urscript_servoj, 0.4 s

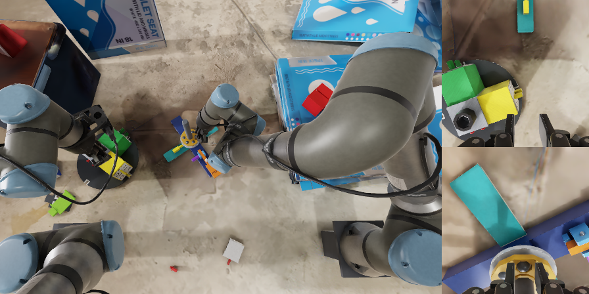R joints -32 -138 -102 -12 102 145, 427 91 87, -4 34 -94, -100 -9 1, 23. L joints -81 -64 -144 -61 90 64, 282 355 292, 2 -2 -100, -82 -57 0, 28. Camera 75 7 945, 33 -1 -94, -1 -100 1
servoj([-0.5604, -2.4056, -1.7863, -0.2153, 1.7856, 2.5231]) # right
rq_move(187) # right
servoj([-1.4127, -1.1256, -2.5167, -1.0565, 1.5771, 1.1242]) # left
rq_move(173) # left

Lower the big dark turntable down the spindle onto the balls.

servoj([-0.5815, -2.2739, -1.8359, -0.2992, 1.7935, 2.5022]) # right
rq_move(189) # right
rq_move(172) # left
